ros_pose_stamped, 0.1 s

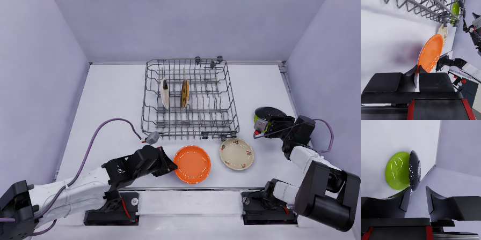R 323 -398 97, 85 8 -53, 53 -8 84, 46. L 122 65 85, 46 -63 -63, 0 -71 70, 5. Camera -117 47 858, 50 -1 -86, -1 -100 1
right_pose: {position: {x: 0.3235, y: -0.3981, z: 0.0970}, orientation: {x: 0.627, y: 0.607, z: 0.381, w: 0.303}}
right_gripper: {position: 0.0460}
left_pose: {position: {x: 0.1222, y: 0.0651, z: 0.0854}, orientation: {x: 0.899, y: 0.091, z: 0.216, w: 0.370}}
left_gripper: {position: 0.0050}

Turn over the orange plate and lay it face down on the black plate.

right_pose: {position: {x: 0.3078, y: -0.3950, z: 0.0522}, orientation: {x: 0.659, y: 0.627, z: 0.338, w: 0.243}}
right_gripper: {position: 0.0465}
left_pose: {position: {x: 0.1666, y: 0.0728, z: 0.1609}, orientation: {x: 0.829, y: 0.086, z: 0.342, w: 0.434}}
left_gripper: {position: 0.0000}
